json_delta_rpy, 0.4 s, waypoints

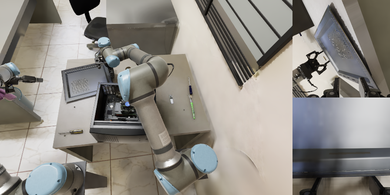R 718 98 13, 0 0 -100, 98 22 0, 70. L 623 553 110, 18 -87 -46, 40 50 -77, 32. Camera -60 -14 980, 48 -12 -87, -13 -99 6

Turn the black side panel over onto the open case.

{"right": {"position": {"x": -10.7, "y": 49.4, "z": 0.4}, "rotation": {"roll": 0.1, "pitch": 0.0, "yaw": 0.1}}, "left": {"position": {"x": 0.0, "y": -0.2, "z": 0.1}}}
